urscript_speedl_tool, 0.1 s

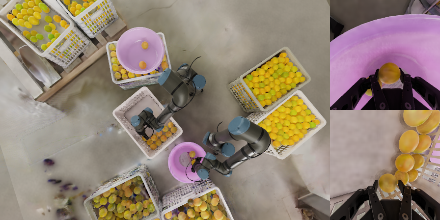R -177 1425 -137, 17 86 -49, 64 -47 -61, 66. L 284 1428 -371, 0 100 0, -48 0 -88, 60. Camera 1473, 1 100 8, 100 -1 0

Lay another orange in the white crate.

speedl(in_tool([0.001, -0.001, -0.060, 0.00, 0.00, 0.00]), a=5) # right
rq_move(61) # right
speedl(in_tool([0.000, -0.002, -0.045, 0.00, 0.00, 0.00]), a=5) # left
rq_move(195) # left
